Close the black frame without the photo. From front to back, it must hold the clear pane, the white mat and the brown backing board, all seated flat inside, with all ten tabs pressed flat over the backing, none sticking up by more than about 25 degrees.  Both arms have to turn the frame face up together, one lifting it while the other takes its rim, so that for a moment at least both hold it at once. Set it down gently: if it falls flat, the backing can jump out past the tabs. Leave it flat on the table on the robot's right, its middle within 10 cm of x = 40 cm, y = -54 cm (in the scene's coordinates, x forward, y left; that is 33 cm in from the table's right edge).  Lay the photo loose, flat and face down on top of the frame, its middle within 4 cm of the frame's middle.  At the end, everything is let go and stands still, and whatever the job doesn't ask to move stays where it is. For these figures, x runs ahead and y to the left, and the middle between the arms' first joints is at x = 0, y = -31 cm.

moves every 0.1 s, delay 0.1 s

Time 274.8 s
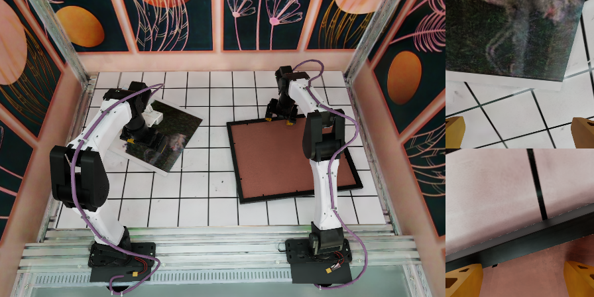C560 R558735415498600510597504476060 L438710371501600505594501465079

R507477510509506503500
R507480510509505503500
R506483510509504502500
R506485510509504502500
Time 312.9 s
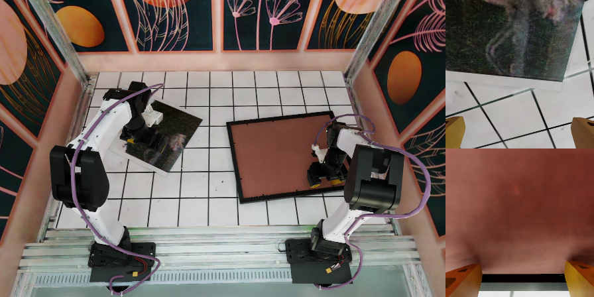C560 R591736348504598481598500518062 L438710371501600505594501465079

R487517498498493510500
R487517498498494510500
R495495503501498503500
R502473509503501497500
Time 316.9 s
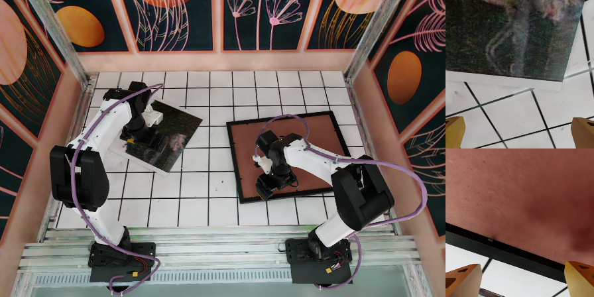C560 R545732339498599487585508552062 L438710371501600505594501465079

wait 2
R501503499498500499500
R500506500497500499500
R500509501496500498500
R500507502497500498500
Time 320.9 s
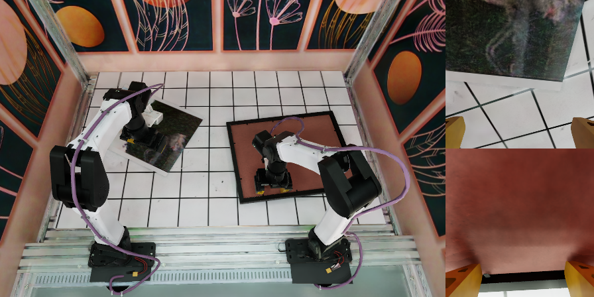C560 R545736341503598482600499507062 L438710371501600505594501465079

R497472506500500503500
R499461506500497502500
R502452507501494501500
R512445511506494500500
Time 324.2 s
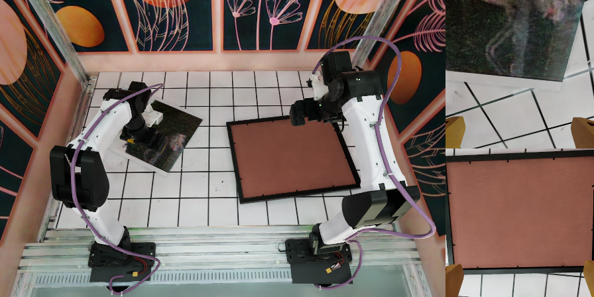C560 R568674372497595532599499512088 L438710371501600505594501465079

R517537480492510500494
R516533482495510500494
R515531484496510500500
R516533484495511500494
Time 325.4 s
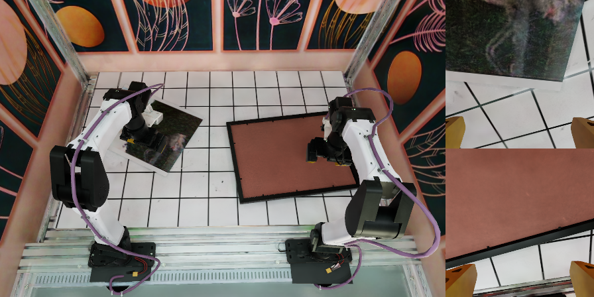C560 R585710353505600502599496485067 L438710371501600505594501465079

R516537481493510498495
R514536483493509498495
R512535484492509499500
R509530486493507499500
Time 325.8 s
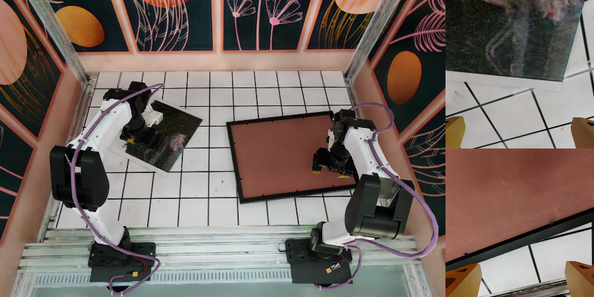C560 R590719348506600495597493477062 L438710371501600505594501465079

R506526488494506499500
R504523489495505500500
R503522489495504500500
R502520489495504500500
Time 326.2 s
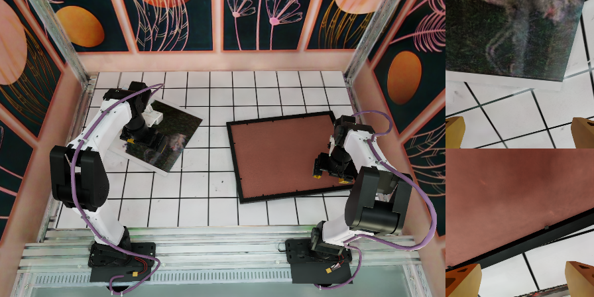C560 R592725347506599492596492473062 L438710371501600505594501465079

R501517489496503500500
R500516490496502500500
R499517490496502500500
R498518490496502500500
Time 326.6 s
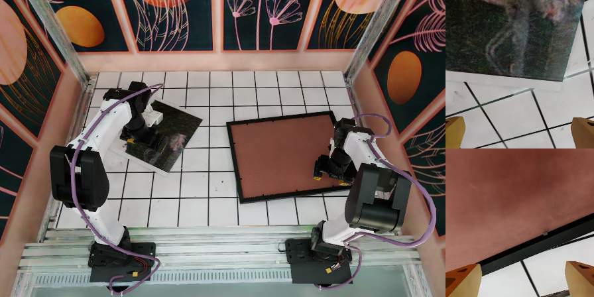C560 R593727347507599492596491473062 L438710371501600505594501465079

R498517489496502500500
R498514490496502500500
R498511490496502501500
R498510490496502501500
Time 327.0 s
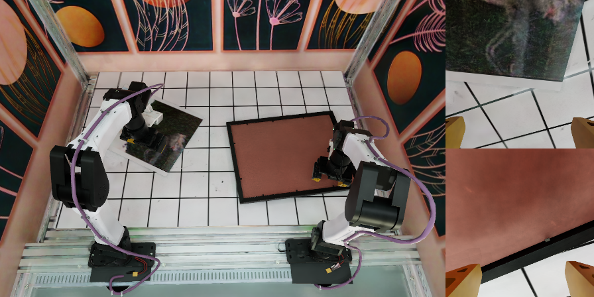C560 R593729347507599492596491473062 L438710371501600505594501465079

R497509489496502501500
R497509488495502501500
R497509488495502501500
R497507489496502501500
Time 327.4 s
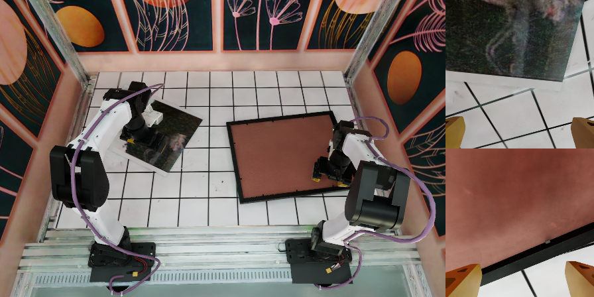C560 R593731346506599490596491472062 L438710371501600505594501465079

R498504493
R499501497
hold
hold
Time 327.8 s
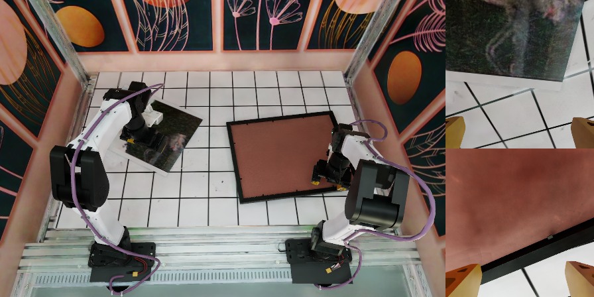C560 R593732345506599488595491471062 L438710371501600505594501465079

hold
R499503500498499500500
R498506501496499501500
R498508501495499501500
R498507503496498501500
R498505505498498501500
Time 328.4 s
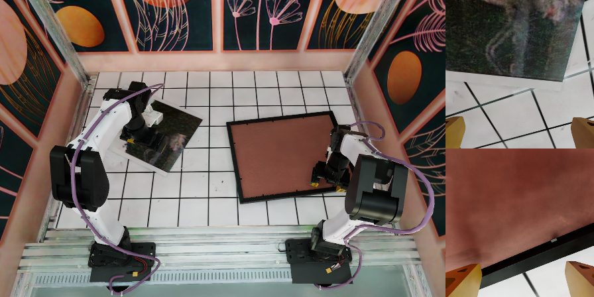C560 R592735343505598482595490471062 L438710371501600505594501465079

R498504507498499501500
R499503507
R499502507
R499502507
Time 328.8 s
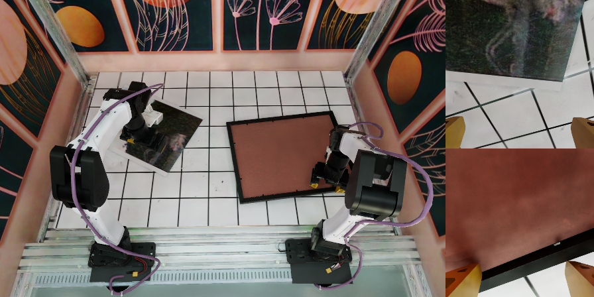C560 R592735343504598480595490472062 L438710371501600505594501465079

R499502507
R499502507
R499502507
R499502507
R499502507
R499502507
R498503508501493501500
R497504508501487502500
R496504509501481503500
R495505509501476503500
R494506509500474504500
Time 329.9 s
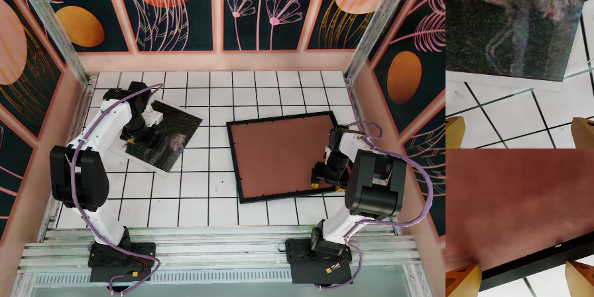C560 R592735344505598481597491480062 L438710371501600505594501465079

R493507508500472504500
R493508507500472505500
R492508506499471505500
R493509504499477506500
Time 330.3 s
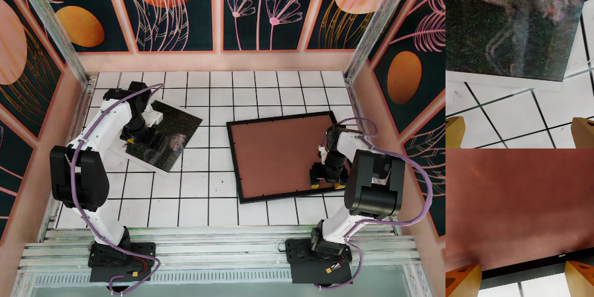C560 R592735346508598483600492500062 L438710371501600505594501465079

R493510502499484506500
R491511500498490508500
R489514498497492510500
R487516498497493512500
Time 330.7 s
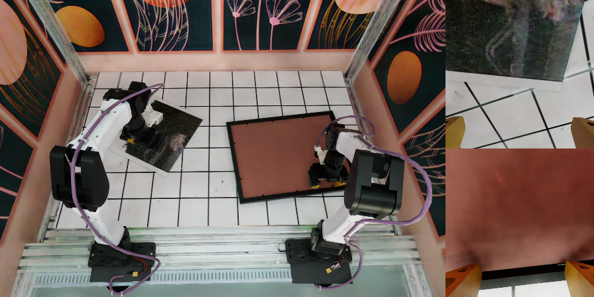C560 R592735347508598484599493510062 L438710371501600505594501465079

R485517497497494514500
R485517497496494514500
R485517497496493514500
R485517498496493513500
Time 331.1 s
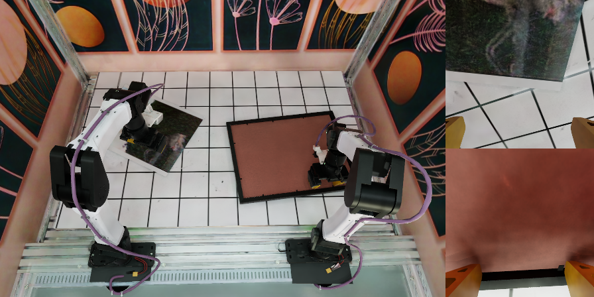C560 R592736347506598483599497514062 L438710371501600505594501465079

R485517498497492512500
R485517499497492512500
R484518499497492512500
R485517498497494511500
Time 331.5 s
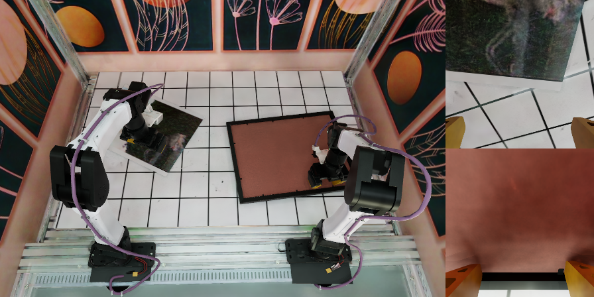C560 R592736347504598482598499518062 L438710371501600505594501465079

R485517498497494510500
R493495504500497504500
R500473508502500498500
R499463507501504499500
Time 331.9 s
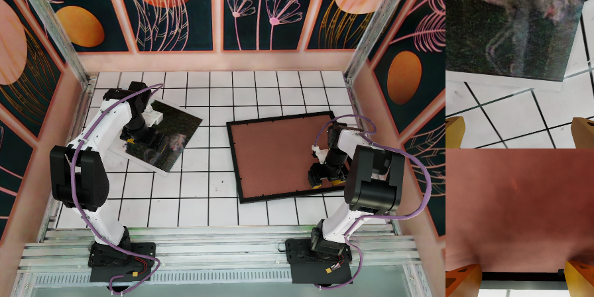C560 R592736347504598482598500519062 L438710371501600505594501465079

R498456505501508500500
R497468497502514499500
R496482490502518498500
R496494488503521497500
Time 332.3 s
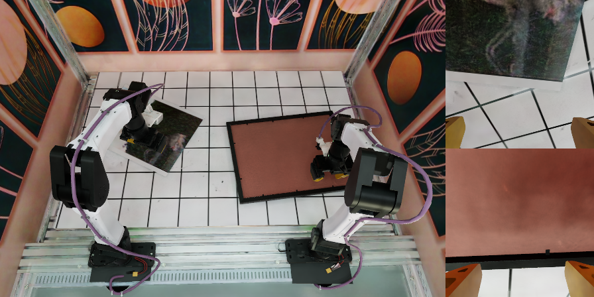C560 R592728350505599485600497508062 L438710371501600505594501465079

R496501488503521497500
R498504491503519497500
R500500500505513497500
R501500504507512497500
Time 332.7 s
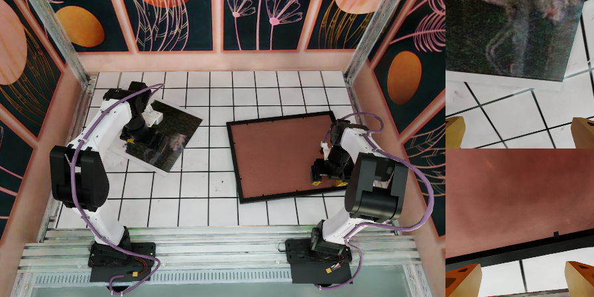C560 R591730345504598482599494490062 L438710371501600505594501465079

R501500504507512497500
R501502502507513496500
R502502502507514496500
R502499504507510496500
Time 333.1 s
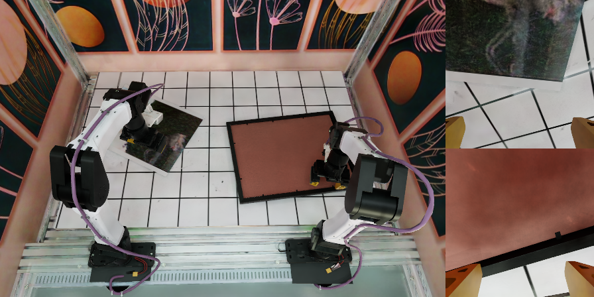C560 R591732344505598483597492478062 L438710371501600505594501465079

R503496506506506497500
R503494507506503498500
R503494505505501498500
R502494504504501498500
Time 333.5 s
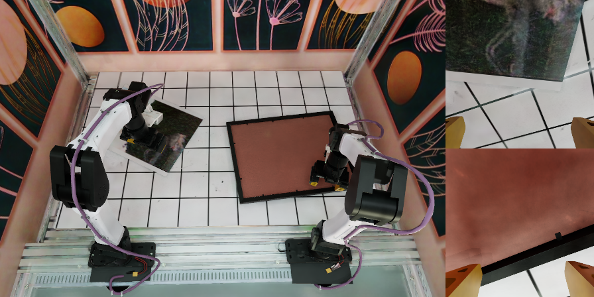C560 R591733344505599485596491473062 L438710371501600505594501465079

R502494504504500498500
R502495503503500499500
R501497502
hold
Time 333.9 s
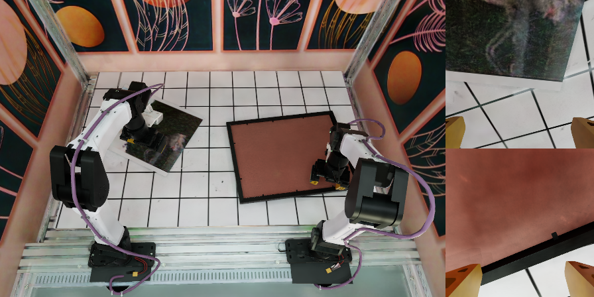C560 R592731345506599488596491472062 L438710371501600505594501465079

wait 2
R501491503 L505497503505498494500
R501482505 L511493507509495488500
R503481520503499501500 L514490510513494484500
R506482533504498502500 L516485514516493482500
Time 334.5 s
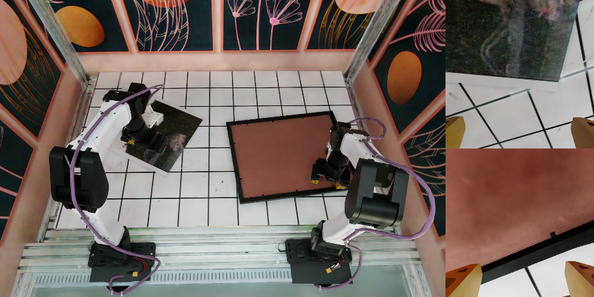C560 R592729347506599490596491472062 L440711371507600507594496466079

R506488533503498502500 L515485515515493483500
R504497534501496504500 L515486516514494483500
R503503535500495505500 L515487516513495483500
R503503539501495505500 L514487515513495483500
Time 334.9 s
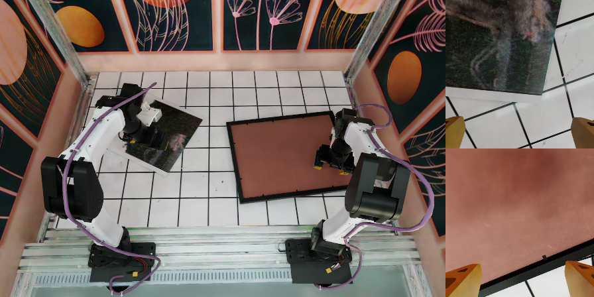C560 R595725359508600496596492473062 L443708373520596518594486470079

R501502532501496505500 L512487513512496486500
R499503529502496505500 L511486513511497487500
R498503526501496505500 L511486513511497489500
R499504526501496505500 L509487512510497489500
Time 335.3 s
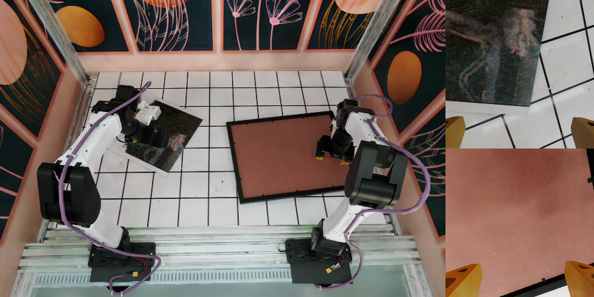C560 R597725368507600499596493474062 L446707375529592525593479471079

R499505524501496505500 L508488511509498490500
R498505520501497505500 L507488511509498491500
R497505517501497505500 L506489510508498492500
R497505517501497505500 L506489509508498493500
